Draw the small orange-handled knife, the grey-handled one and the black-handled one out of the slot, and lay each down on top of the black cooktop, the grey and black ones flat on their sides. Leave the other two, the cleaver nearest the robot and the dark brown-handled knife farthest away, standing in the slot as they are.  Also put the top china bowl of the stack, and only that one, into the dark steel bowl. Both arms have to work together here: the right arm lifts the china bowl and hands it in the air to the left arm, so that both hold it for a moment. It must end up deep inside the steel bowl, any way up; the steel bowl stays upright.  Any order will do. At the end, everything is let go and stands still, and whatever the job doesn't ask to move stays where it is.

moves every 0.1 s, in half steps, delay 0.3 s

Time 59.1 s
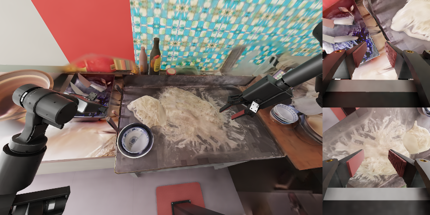C556 R588613322479597510412477542059e672570317 L437640342508585552597506476045e413615237

L520544509498472474500
L511526504498486486500
L504508499
hold
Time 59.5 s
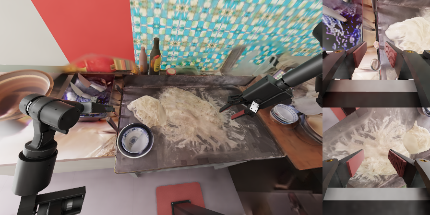C556 R588613322479597510412477542059e672570317 L443647342515584553597478507045e420624236

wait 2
L503520508
L507538517498500498500
L509542519496500499494
L507542519498500500494
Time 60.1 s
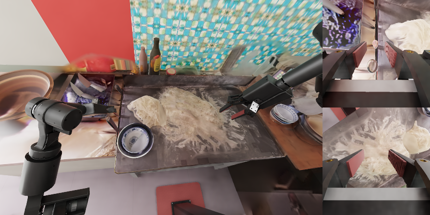C556 R588613322479597510412477542059e672570317 L443649343515584553597477508045e423626236

L508536521500500500493
L507532517
L504516510500500500463
L502504502500500500463
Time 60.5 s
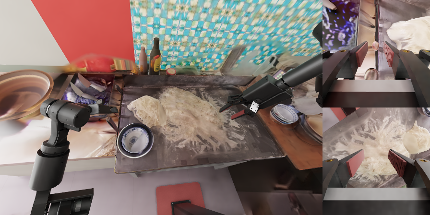C556 R588613322479597510412477542059e672570317 L445658347516584551597477509038e425628236

L500500500500500500477
L500500502500500500484
L500500502500500500484
L500500500500500500484
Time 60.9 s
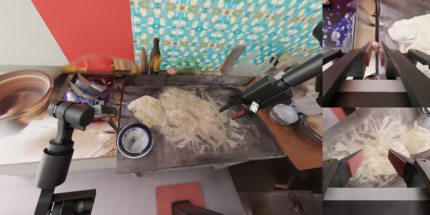C556 R588613322479597510412477542059e672570317 L445660347516585551597477509017e426629237

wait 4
L510492500498500514490
L521484503497500529490
L525468504498502533490
L525456504498502533490
L515426504499502520490
L505398503501502506490
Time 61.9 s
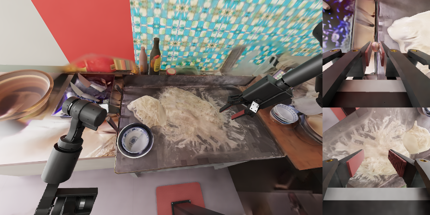C556 R588613322479597510412477542059e672570317 L449657348502587549599492510017e427626243

L501388504
L501386504
L489386506499506508490
L479388506499514516490
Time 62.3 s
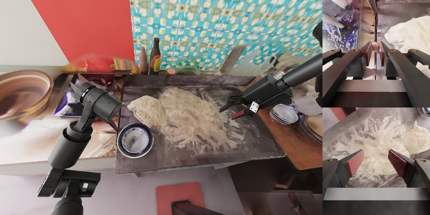C556 R588613322479597510412477542059e672570317 L451640348494587548600501509017e427617257

L446430507495532539490
L416474508490548563490
L401508505490550569490
L401526503490550569490
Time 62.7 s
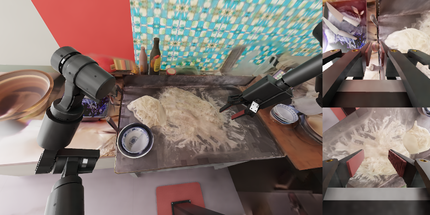C556 R588613322479597510412477542059e672570317 L445619349488587548598517494017e424605266

L401538501488550571490
L401544501488550571490
L401554501486552571490
L398562497486552573490
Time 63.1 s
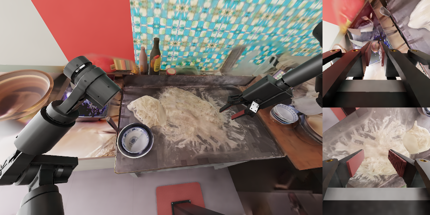C556 R588613322479597510412477542059e672570317 L426623351464578551567560456017e412595256

L400568497486552573490
L402574495484554572490
L414576495487546563490e475430423
L422578493487540555490
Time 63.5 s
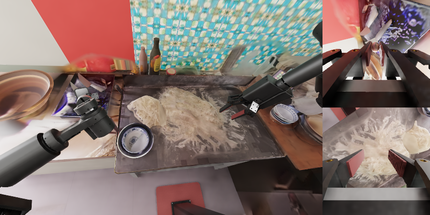C556 R588613322479597510412477542059e672570317 L406634353450559564506576435017e401586236

L454570494491524532490
L483560493496506511490
L500540498
L500524500
